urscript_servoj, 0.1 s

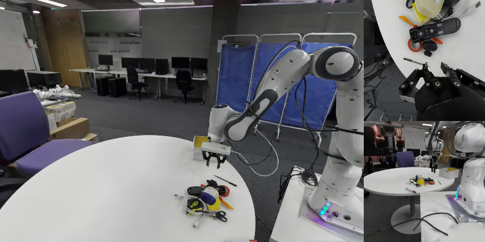R joints 12 15 5 -133 -4 149 88, 501 149 111, 0 -1 -100, 93 37 0, 47. Camera 147 882 681, 58 -73 -37, -77 -63 4
servoj([0.2078, 0.2633, 0.0819, -2.3252, -0.0708, 2.5965, 1.5350])
rq_move(118)

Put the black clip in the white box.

servoj([0.2291, 0.2736, 0.0521, -2.3718, -0.0451, 2.6530, 1.7175])
rq_move(119)
